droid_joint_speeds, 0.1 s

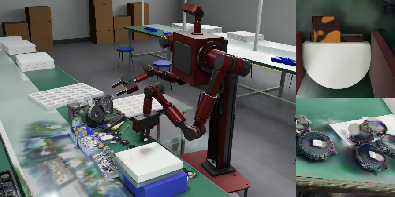R joints 75 -66 -79 -126 17 44 -8, 399 -439 109, 93 -4 -37, 9 -95 31, 92. L joints -107 -94 143 -113 -15 119 6, 392 167 14, 4 -12 -99, -92 -39 1, 33. Camera 939 1743 860, -32 -88 -34, -94 34 0

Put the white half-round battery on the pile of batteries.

[0.00, 0.00, 0.00, 0.00, 0.00, 0.00, 0.00, 0.00, -0.14, -0.13, -0.06, -0.03, -0.05, 0.23, -0.11, 0.77]
